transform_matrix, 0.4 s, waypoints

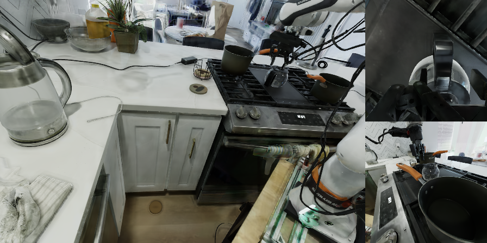R 430 -461 150, -2 -9 -100, 99 -11 -1, 57. Camera 196 629 465, 46 -62 -63, -72 -68 14
matrix: 0.112 0.993 -0.020 0.430 0.989 -0.114 -0.091 -0.461 -0.093 -0.009 -0.996 0.150; gripper: 0.057

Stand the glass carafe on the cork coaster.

matrix: 0.107 0.994 -0.016 0.426 0.990 -0.108 -0.088 -0.448 -0.089 -0.006 -0.996 0.096
